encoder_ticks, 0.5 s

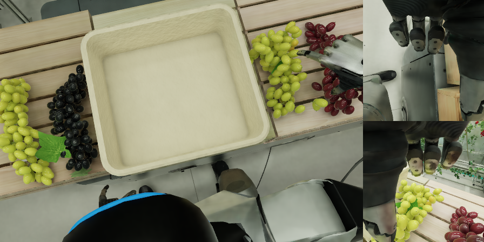R joints 19 -55 -40 24 -47 -68 5, 187 -372 444, 11 -4 -99, -94 -34 -9, 88, tips -18 -55 135, -19 -167 128, 3 -89 86, 15 -87 85, 32 -94 83. L joints -2 17 -13 66 -3 -13 10, 134 149 106, 35 -77 -53, 44 64 -64, 93, tips -9 50 135, -13 165 126, 9 87 86, 22 90 85, 38 96 78. Camera 89 -20 1022, 19 -8 -98, -38 -93 0
2263,1418,1588,2316,1512,1271,2100,88,-18,-55,135,-19,-167,128,3,-89,86,15,-87,85,32,-94,83,2031,2239,1901,2804,2016,1897,2159,93,-9,50,135,-13,165,126,9,87,86,22,90,85,38,96,78

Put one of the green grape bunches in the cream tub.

2099,1477,1709,2405,1293,1326,1970,86,-18,-55,135,-19,-167,128,3,-89,86,15,-87,85,32,-94,83,2031,2239,1901,2804,2016,1897,2159,93,-9,50,135,-13,165,126,9,87,86,22,90,85,38,96,78
